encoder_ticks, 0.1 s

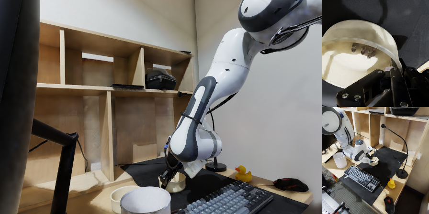R joints -5 41 11 -119 1 187 -24, 679 84 32, 46 13 -88, -38 92 -6, 6. Camera 111 450 331, 84 -54 5, -54 -84 -5
1994,2518,2171,695,2056,4179,1780,6

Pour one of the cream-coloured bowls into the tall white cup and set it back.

1989,2516,2176,695,2055,4174,1778,0
